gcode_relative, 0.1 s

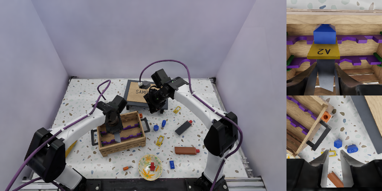R 343 -47 180, 21 44 -87, 78 -61 -12, 21. L 258 146 102, 29 3 -96, 23 -97 4, 28. Camera -110 21 871, 62 -2 -78, -2 -100 2

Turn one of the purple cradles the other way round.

T1 G91 G1 X0.0 Y0.0 Z0.0 A0.0 B0.0 C0.0 S21.8
T2 G91 G1 X0.0 Y-0.1 Z0.9 A-0.1 B-0.2 C0.0 S0.0
